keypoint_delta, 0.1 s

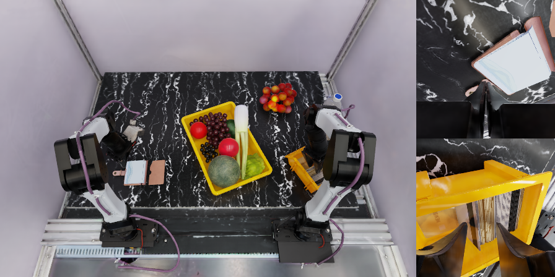R 399 898 396, 41 87 -28, 38 -44 -81, 36. L -347 929 427, 19 98 0, 83 -15 -54, 0. Camera 963, -1 86 50, 100 1 0

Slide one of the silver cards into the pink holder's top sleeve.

R498499502506494487495506510 L500500500500500500500500500
